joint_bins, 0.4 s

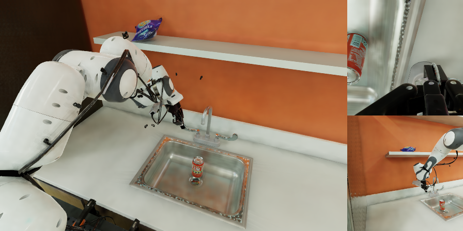R joints -3 45 2 -87 -36 132 99, 727 -92 83, 8 -40 -92, 98 20 0, 6. Camera -71 -377 731, 76 32 -56, 39 -92 0

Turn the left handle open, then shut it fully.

130 128 126 128 130 128 127 0
